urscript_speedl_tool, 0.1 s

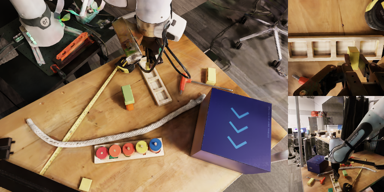R 22 534 401, -1 100 0, -36 0 93, 15. Camera 602, 0 89 45, 100 0 0

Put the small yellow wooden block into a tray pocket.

speedl(in_tool([0.002, 0.001, 0.018, 0.00, 0.00, 0.00]), a=5)
rq_move(255)
